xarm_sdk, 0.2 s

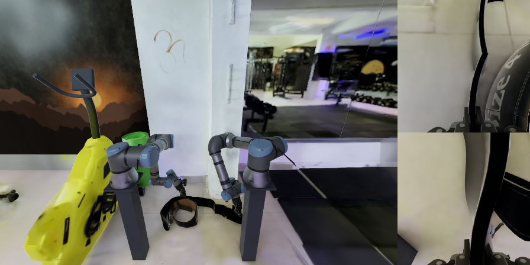R 244 -389 101, -30 -25 -92, 83 -55 -12, 18. L 465 98 91, -10 -46 -88, -100 3 9, 9. Camera -740 -78 1212, 94 2 -34, 2 -100 -2
right.set_servo_cartesian([243.7, -389.5, 101.1, -172.7, 21.8, 59.1])
right.set_gripper_position(171)
left.set_servo_cartesian([465.3, 97.9, 90.6, 173.9, -27.5, -88.6])
left.set_gripper_position(90)

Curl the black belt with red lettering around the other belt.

right.set_servo_cartesian([243.2, -388.0, 101.9, -172.7, 21.8, 58.6])
right.set_gripper_position(0)
left.set_servo_cartesian([465.6, 97.8, 90.7, 173.9, -27.5, -88.6])
left.set_gripper_position(1)
